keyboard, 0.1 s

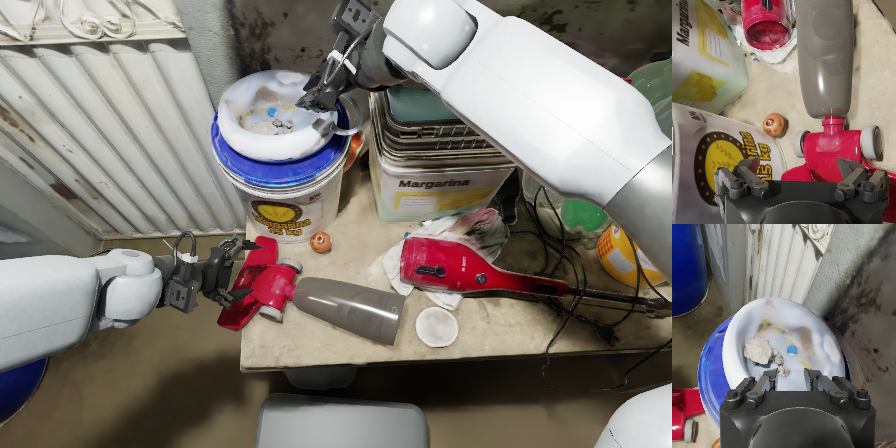R -54 530 529, -52 75 42, 38 -24 90, 32. L -157 773 320, 49 76 42, -23 58 -78, 89. Camera 925, 0 88 48, 100 0 0

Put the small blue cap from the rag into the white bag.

R> d2 r3 s7 j1
